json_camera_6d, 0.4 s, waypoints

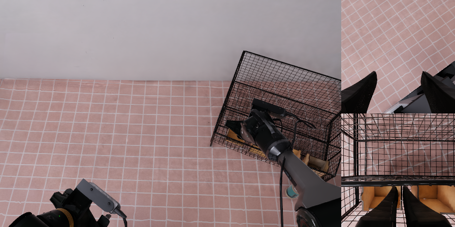R 232 61 919, 12 17 98, 93 33 -17, 9. L -181 226 715, 21 11 97, 80 55 -23, 70. Camera 939, 1 -47 -88
{"right": {"position": [0.232, 0.061, 0.919], "rotation": [0.355, -0.928, 0.117, 0.928, 0.333, -0.169], "gripper": 0.009}, "left": {"position": [-0.181, 0.226, 0.715], "rotation": [0.560, -0.828, -0.025, 0.803, 0.549, -0.233], "gripper": 0.070}}

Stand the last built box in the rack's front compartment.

{"right": {"position": [0.228, 0.044, 0.847], "rotation": [0.352, -0.928, 0.121, 0.929, 0.331, -0.165], "gripper": 0.009}, "left": {"position": [-0.182, 0.225, 0.715], "rotation": [0.562, -0.827, -0.025, 0.802, 0.551, -0.231], "gripper": 0.070}}
